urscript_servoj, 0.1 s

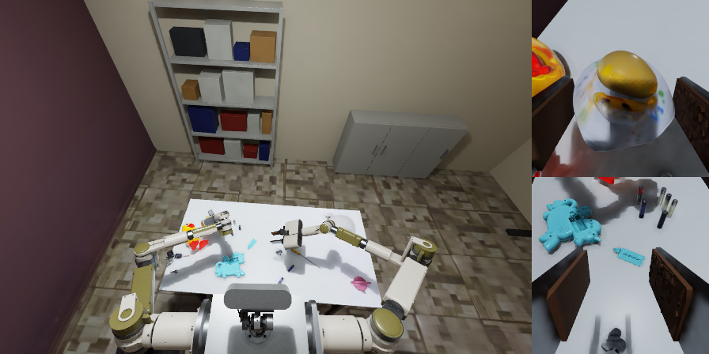R joints -19 45 -98 112 36 -51, 450 -68 185, 11 78 -62, 99 -13 1, 41. L joints 22 68 -85 -38 95 -97, 600 319 96, 38 43 -82, 56 -81 -17, 68. Camera -73 -5 1317, 65 -1 -76, 1 -100 2
servoj([-0.3385, 0.7834, -1.7062, 1.9603, 0.6361, -0.8820]) # right
rq_move(129) # right
servoj([0.3775, 1.1810, -1.4769, -0.6667, 1.6506, -1.6958]) # left
rq_move(50) # left

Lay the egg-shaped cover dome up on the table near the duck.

servoj([-0.3370, 0.7898, -1.7036, 1.9645, 0.6404, -0.8814]) # right
rq_move(130) # right
servoj([0.4539, 1.2921, -1.2948, -0.5105, 1.7369, -1.9980]) # left
rq_move(92) # left
